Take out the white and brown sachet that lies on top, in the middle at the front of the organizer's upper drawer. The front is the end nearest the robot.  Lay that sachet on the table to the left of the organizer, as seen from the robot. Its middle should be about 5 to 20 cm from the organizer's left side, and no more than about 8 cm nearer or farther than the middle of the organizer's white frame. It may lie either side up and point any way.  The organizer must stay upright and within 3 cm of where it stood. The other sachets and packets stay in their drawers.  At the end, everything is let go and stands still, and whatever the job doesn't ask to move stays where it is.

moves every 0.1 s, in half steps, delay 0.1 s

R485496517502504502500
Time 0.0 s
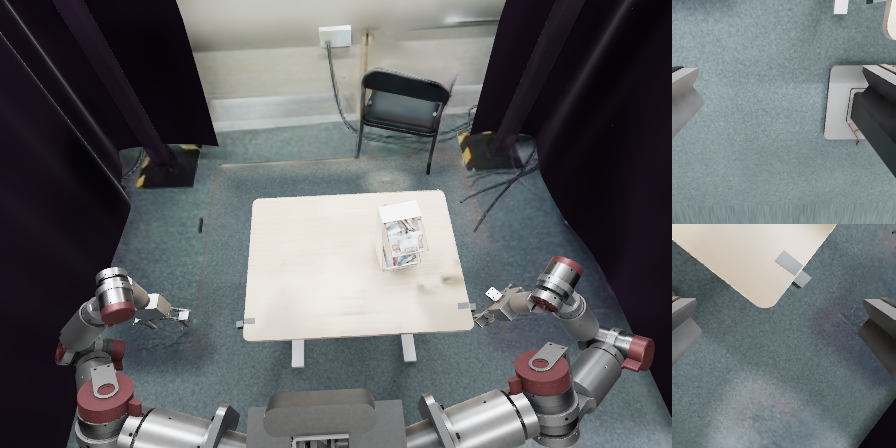C558 R604796362498595531573480565082e651754326 L370798347501600501600499507081e332752318

R468494530506508504500
R445488553510514509500
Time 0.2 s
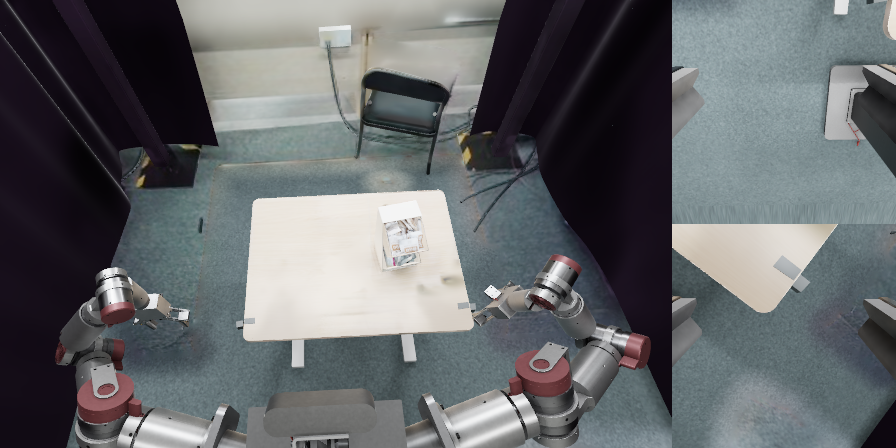C558 R602796364498595532575480563082e649755328 L370798347501600501600499507081e332752318

R430484570511518511500e446494563
R422482576511518511494e445490561
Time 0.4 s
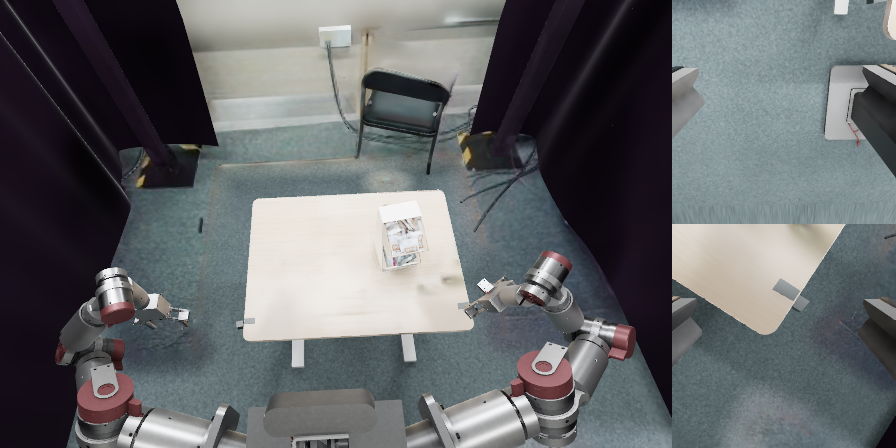C558 R596795370497593536580481557082e643756333 L370798347501600501600499507081e332752318

R426482578513518511494
R422484578513518511493
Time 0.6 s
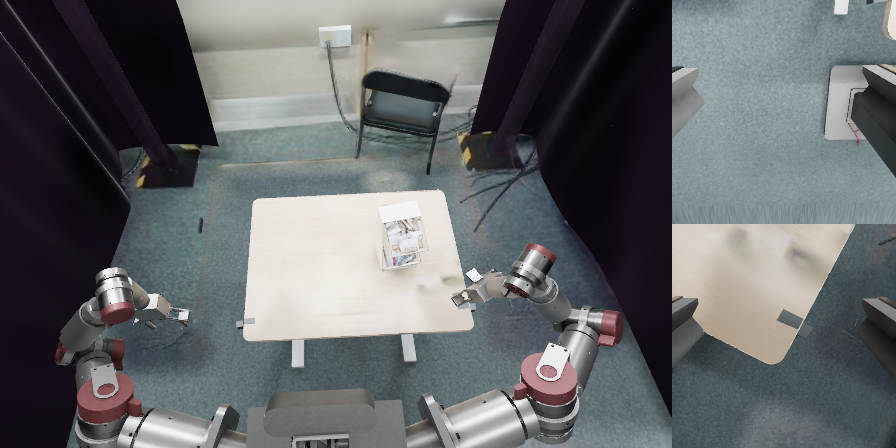C558 R589794378497592540585481550079e637755340 L370798347501600501600499507081e332752318

R424486574511518511500
R422486574511520511495
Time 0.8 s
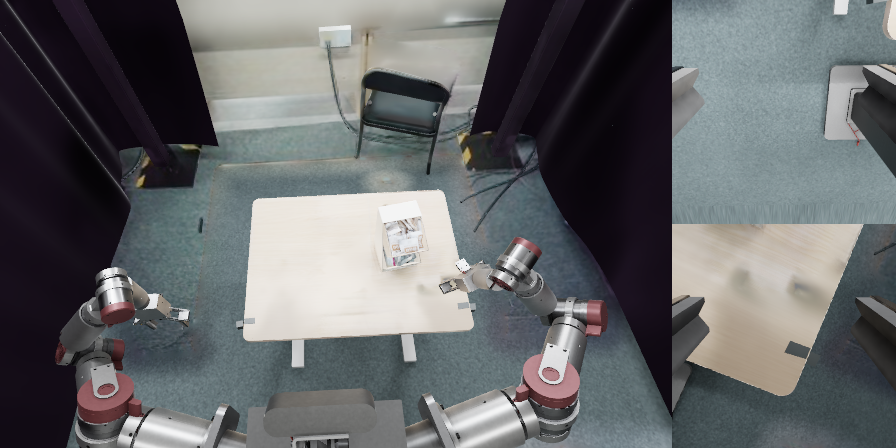C558 R579792389496589545590483541075e628755345 L370798347501600501600499507081e332752318

R422488574511520511500
R422490574511518511500
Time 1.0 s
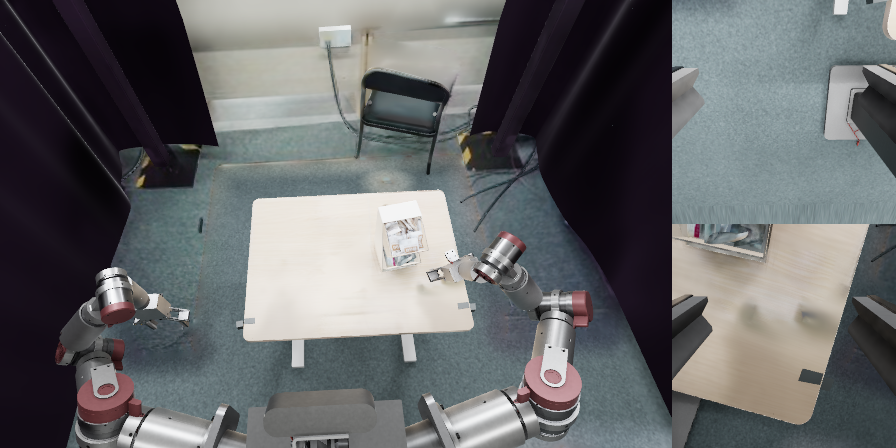C558 R571791397497587549594485532072e621755349 L370798347501600501600499507081e332752318

R422492574511518511500e417516515
R432492562512516509500e419520508
